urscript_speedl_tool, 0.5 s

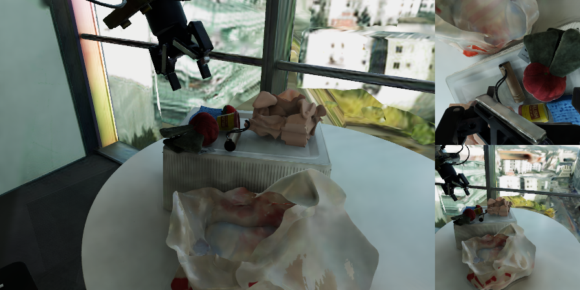R -52 175 594, 36 90 -25, -73 44 53, 84. Camera 466, 0 47 88, 100 0 0

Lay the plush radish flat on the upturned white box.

speedl(in_tool([0.014, -0.011, -0.009, 0.00, -0.01, 0.00]), a=5)
rq_move(0)
